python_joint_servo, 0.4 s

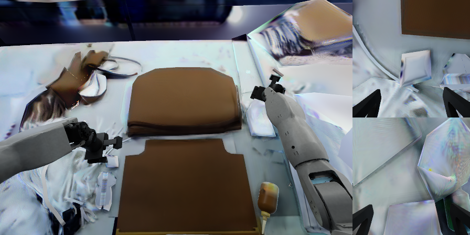R joints -25 -21 13 62 -51 -40 -34, 751 -396 73, 56 -24 -79, -40 -92 -1, 89. L joints 48 76 -85 -107 8 32 47, 414 370 105, 2 -10 -99, -99 -11 -1, 70. Torso joints -205. Base. Head 0 58. Camera 154 61 812, 53 1 -85, 1 -100 -1
right.servo_j([-0.429, -0.363, 0.232, 1.089, -0.885, -0.703, -0.586])
right.gripper.move(0.089)
left.servo_j([0.832, 1.321, -1.479, -1.866, 0.141, 0.561, 0.822])
left.gripper.move(0.070)
torso.move(-0.205)
base.move(0.000, 0.000, 0.000)
head.move(0.000, 1.007)

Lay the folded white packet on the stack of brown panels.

right.servo_j([-0.431, -0.363, 0.232, 1.084, -0.887, -0.708, -0.586])
right.gripper.move(0.090)
left.servo_j([0.830, 1.322, -1.482, -1.867, 0.141, 0.562, 0.822])
left.gripper.move(0.072)
